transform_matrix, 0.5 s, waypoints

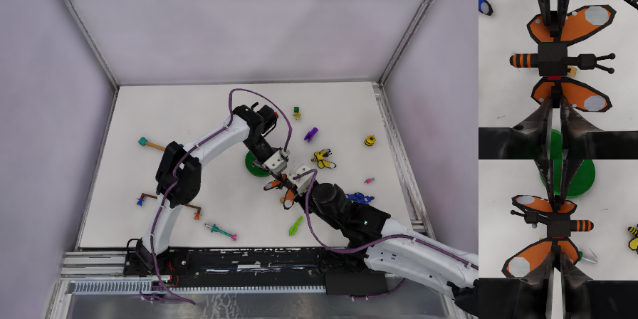R 182 -132 151, 71 49 -50, 64 -74 19, 8. L 245 -84 128, -55 -59 -59, -64 75 -16, 8. Camera -150 17 968, 48 2 -88, -1 -100 -3
right matrix: 0.278 0.645 0.712 0.182 0.460 -0.740 0.491 -0.132 0.843 0.191 -0.502 0.151; gripper: 0.008
left matrix: -0.541 -0.638 -0.548 0.245 -0.289 0.753 -0.591 -0.084 0.790 -0.161 -0.592 0.128; gripper: 0.008

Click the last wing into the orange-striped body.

right matrix: 0.269 0.638 0.722 0.184 0.446 -0.747 0.493 -0.131 0.854 0.189 -0.485 0.156; gripper: 0.000
left matrix: -0.580 -0.615 -0.534 0.238 -0.257 0.760 -0.597 -0.090 0.773 -0.210 -0.599 0.147; gripper: 0.000
